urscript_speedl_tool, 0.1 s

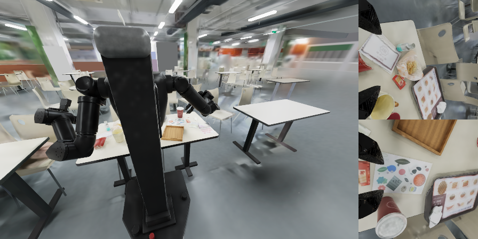R 80 557 1162, -59 78 19, -14 -34 93, 49. L -717 466 788, 10 58 81, 99 2 -14, 92. Camera 708, 0 49 87, 100 0 0

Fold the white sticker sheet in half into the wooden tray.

speedl(in_tool([-0.015, -0.006, 0.042, 0.25, -0.07, -0.53]), a=5) # right
rq_move(141) # right
speedl(in_tool([0.000, 0.000, 0.000, 0.00, 0.00, 0.00]), a=5) # left
rq_move(0) # left
